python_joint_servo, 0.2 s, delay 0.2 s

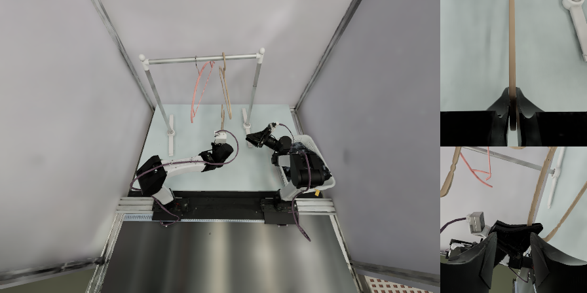R joints 1 92 28 74 -56 87, 328 -135 214, 54 84 9, 22 -4 -97, 41. L joints -59 91 57 -7 -48 -33, 299 25 144, 89 -6 -45, -6 -100 1, 6. Camera -168 16 950, 51 1 -86, 1 -100 -1
right.servo_j([0.023, 1.610, 0.495, 1.299, -0.974, 1.522])
right.gripper.move(0.041)
left.servo_j([-1.028, 1.591, 0.991, -0.124, -0.831, -0.572])
left.gripper.move(0.006)

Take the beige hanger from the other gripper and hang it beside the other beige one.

right.gripper.move(0.042)
left.servo_j([-1.183, 1.851, 1.317, -0.134, -1.055, -0.579])
left.gripper.move(0.000)
